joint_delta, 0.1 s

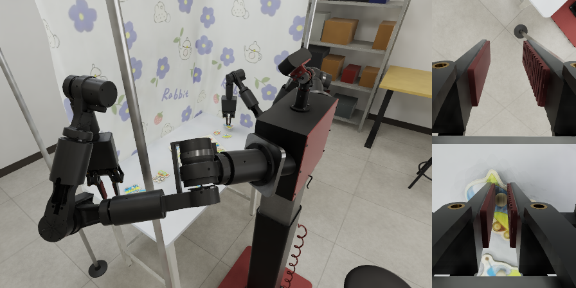R joints -67 86 132 -103 -7 116 39, 538 -498 47, 14 -22 -96, -86 -50 -1, 11. L joints 35 32 -99 -112 -108 142 -30, 303 529 341, 3 -2 -100, -71 -71 -1, 31. Camera -304 806 931, 49 -67 -56, -81 -59 0

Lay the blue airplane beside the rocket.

R481515498519506462508489 L500500500500500500500501
